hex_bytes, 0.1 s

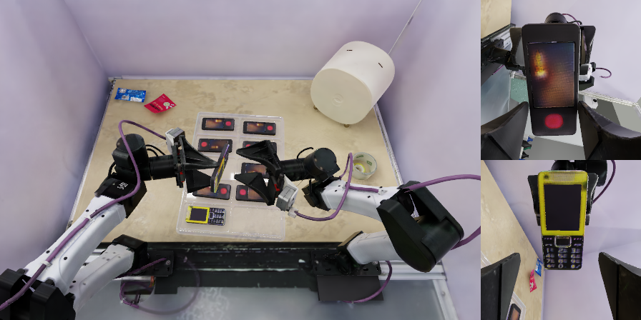R 4 599 309, -97 -12 -21, 6 -96 28, 87. L -65 586 289, 97 13 22, 7 -96 27, 55. Camera 859, 0 88 48, 100 -1 0

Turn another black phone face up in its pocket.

7DA800846806809804000800800800800800800867
